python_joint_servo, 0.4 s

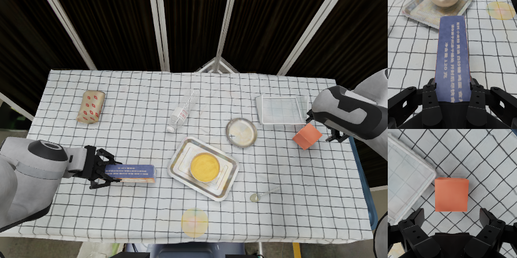R joints -6 19 -16 -121 8 140 -24, 542 -460 128, 2 -1 -100, -74 -67 -1, 85. L joints -5 10 25 -149 -55 126 110, 369 269 71, 1 -65 -76, -100 -2 0, 40. Camera 226 23 843, 39 -3 -92, 3 -100 4
right.servo_j([-0.105, 0.326, -0.271, -2.117, 0.141, 2.446, -0.419])
right.gripper.move(0.085)
left.servo_j([-0.080, 0.174, 0.431, -2.596, -0.966, 2.196, 1.924])
left.gripper.move(0.040)

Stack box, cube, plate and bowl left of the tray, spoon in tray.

right.servo_j([-0.114, 0.376, -0.267, -2.067, 0.140, 2.422, -0.438])
left.gripper.move(0.001)
